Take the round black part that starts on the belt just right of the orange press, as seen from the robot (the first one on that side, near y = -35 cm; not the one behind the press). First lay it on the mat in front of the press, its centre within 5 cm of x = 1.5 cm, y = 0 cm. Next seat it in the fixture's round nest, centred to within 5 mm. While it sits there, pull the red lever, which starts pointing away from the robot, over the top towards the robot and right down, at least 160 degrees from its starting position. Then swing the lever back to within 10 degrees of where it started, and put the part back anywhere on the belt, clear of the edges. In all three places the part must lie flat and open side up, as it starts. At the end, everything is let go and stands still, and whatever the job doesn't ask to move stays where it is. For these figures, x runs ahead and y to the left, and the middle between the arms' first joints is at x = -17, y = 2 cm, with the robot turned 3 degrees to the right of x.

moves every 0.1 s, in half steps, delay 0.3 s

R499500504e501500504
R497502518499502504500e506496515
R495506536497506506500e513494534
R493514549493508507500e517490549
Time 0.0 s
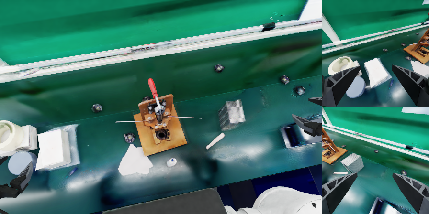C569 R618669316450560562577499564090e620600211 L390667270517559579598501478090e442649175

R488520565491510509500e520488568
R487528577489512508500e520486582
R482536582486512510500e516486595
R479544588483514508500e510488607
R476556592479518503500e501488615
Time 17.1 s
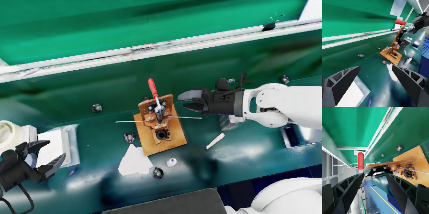C569 R514657314411540520539592493056e613571270 L424672280566550556574468441090e417635173

L556558419455516477500e438436525
L535546430464510485500e454452525
L515530456477506493500e473470516
L505514479490502499500e489488506
L501502494
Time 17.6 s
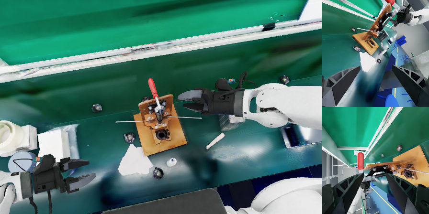C569 R514657314411540520539592493056e613571270 L443686263586544525551430449090e399620177

hold
hold
hold
L502502502e499502504
L510506503500502500500e499504506
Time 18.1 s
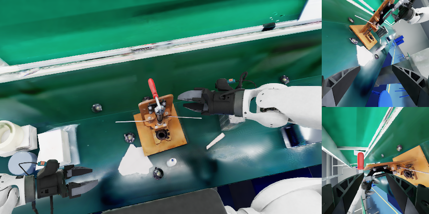C569 R514657314411540520539592493056e613571270 L444688260587545522550428452090e397618179

L519514505500504502500e499510510
L529520506501506504500e498514512
L539522510503506505500e500516514
L549526511503508505500e499520518
L557528512503510507500e498524524
L563528513505512507500e500526528
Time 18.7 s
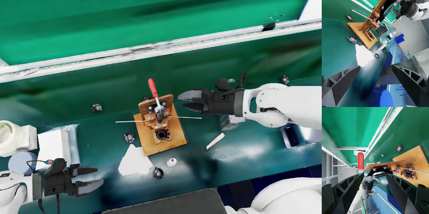C569 R514657314411540520539592493056e613571270 L449692261586547520550429450090e396620182

L567528514507514509500e500526530
L571530513509514509500e499526534
L573526513511516510500e498524538
L573524511512518512500e498524542
L573522511514518514500e497522546
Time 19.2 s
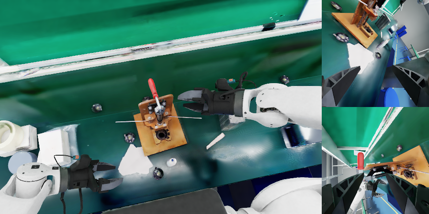C569 R514657314411540520539592493056e613571270 L465701263583554513550436442090e396626188

L572520507514520514500e497520548
L566516504516520515500e497516550
L560514505520520515500e495512550
L555514500520520515500e495510550
L549512499520520515500e494506552
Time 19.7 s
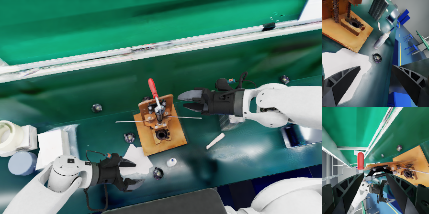C569 R514657314411540520539592493056e613571270 L483709264577563507547450428090e395630199

L543510498520520515500e494502552
L535508499522518515500e495500550
L526506500522516515500e495496546
L521504497520516513500e494494544
L515502496520516513500e494492542
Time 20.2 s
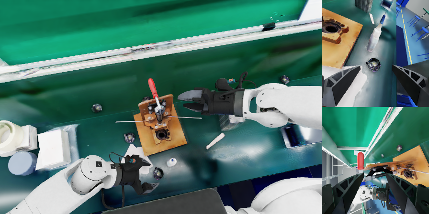C569 R514657314411540520539592493056e613571270 L494713263568573507540471413090e394632211

L509502497519514511500e494490538
L507502497517512509500e495490534
L502502500515510508500e498490530
L502500498513510508500e498492526
L500498500511508506500e499492520
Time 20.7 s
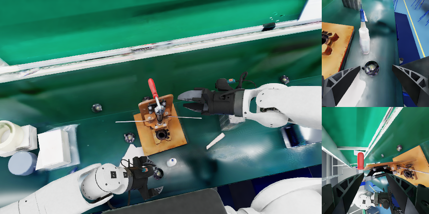C569 R514657314411540520539592493056e613571270 L497715262560579512531491405090e393630221

L502498500508506503500e498494514
Le501498510
Le501500504
hold
hold
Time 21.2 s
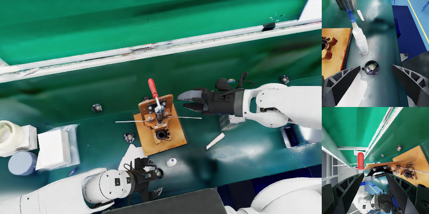C569 R514657314411540520539592493056e613571270 L497715261557581515526499403090e392628225

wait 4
L500502502500500502486
L497504504500500502486
L499506504500500500493
L497508506
L497508506
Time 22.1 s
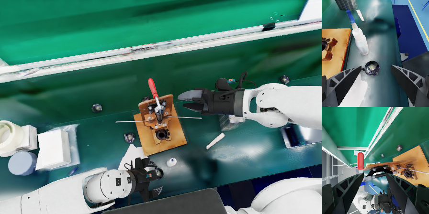C569 R514657314411540520539592493056e613571270 L497715261557581515526500403077e392628226

L497506506500500500485
L497506506500500500485
L497508506500500500492
L497508506
L497508506
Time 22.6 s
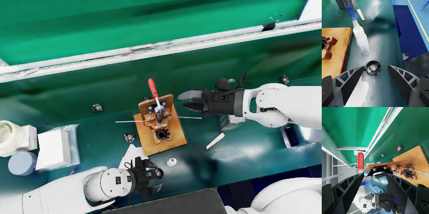C569 R514657314411540520539592493056e613571270 L497716262557581515526499403063e392628226

L497508504
L500508502
L500508502
L500508500
L498510500
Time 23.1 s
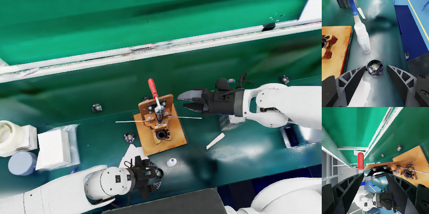C569 R514657314411540520539592493056e613571270 L497718264557581515526500403063e393629227

L498510498
L498510498
L499508496
L499508496
L498510498
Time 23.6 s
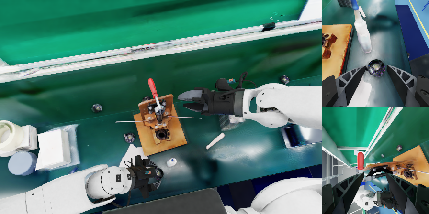C569 R514657314411540520539592493056e613571270 L497720264557581515526500403063e393630227

L500508498
L501508496
L499510496
L500500500
L500500500500500500500
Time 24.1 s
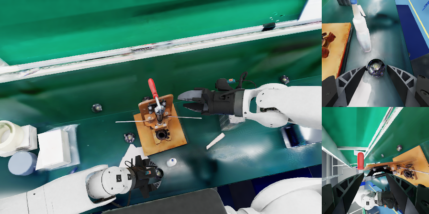C569 R514657314411540520539592493056e613571270 L497721264558580515526500403063e394630227

hold
hold
L496498499
L496494499
L498496500500500500469
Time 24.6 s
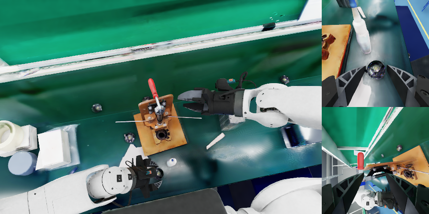C569 R514657314411540520539592493056e613571270 L498720264558580515526500403063e394630227

L498500500500500500469
L498500500500500500482
L498500500500500500490
L498500500500500500490
L500500500500500500490
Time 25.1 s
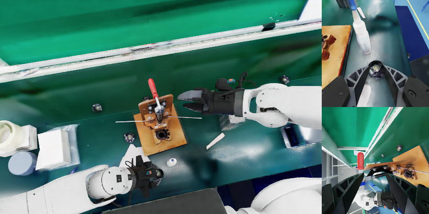C569 R514657314411540520539592493056e613571270 L498720264558580515525500403042e393630226

L499474506500486500490
L497448510502472498490
L496450516501468496490
L491464523498466498490
L489468535500466498490
L489468535501468496490
L488470539503468496490
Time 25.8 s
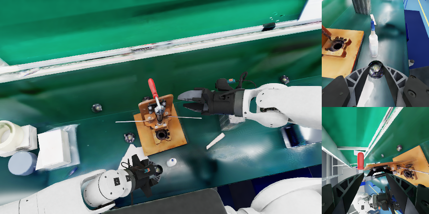C569 R514657314411540520539592493056e613571270 L496710269554579530547501412042e392629222

L488470539502468498490
L490468537500468498490
L492466539501468496490
L492466539501468494490
L494468540501468496490
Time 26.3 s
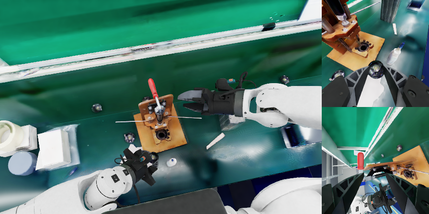C569 R514657314411540520539592493056e613571270 L492702280543577546572501431042e393631218

L501480522500482498490
L508492503
hold
hold
hold
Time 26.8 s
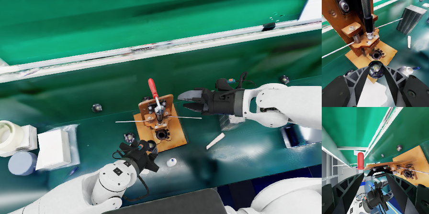C569 R514657314411540520539592493056e613571270 L490696288535576555584500446042e398636218

L505506509500496498490e507508505
L514520530498482498490e529530524
L525536552496468497490e555554551
L542542561494464499490e577562568
L547540551491466503490e588556576
L549528538491472505490e581542567
L535516521493484505490e556524545
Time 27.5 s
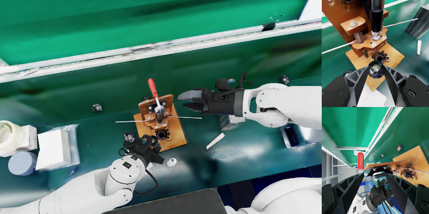C569 R514657314411540520539592493056e613571270 L493703296523578558594499465042e405643224

L519504511e523508520
L506500503
L500500500
hold
hold
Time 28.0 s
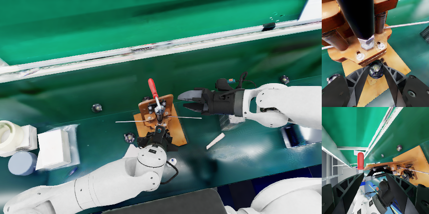C569 R514657314411540520539592493056e613571270 L500707301512581557598500478042e418650235

L501508504
L501516508
L501514506
L499510504
L502506502502500498514
hold
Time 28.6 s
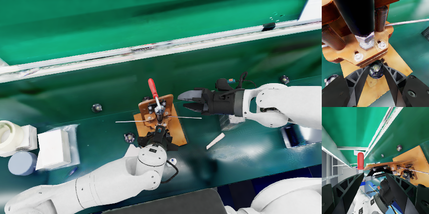C569 R514657314411540520539592493056e613571270 L500710302512581557598500479042e418650235

L498502498500500502496
L496502497500500502491
hold
hold
hold
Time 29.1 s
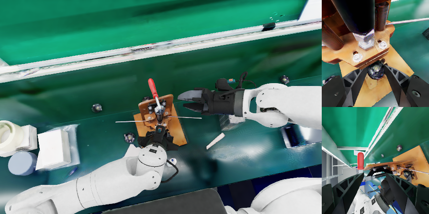C569 R514657314411540520539592493056e613571270 L500710303512581558598500479044e418650235

hold
L500500500500500500513
L500500500500500500513
L500500500500500500507
hold
hold
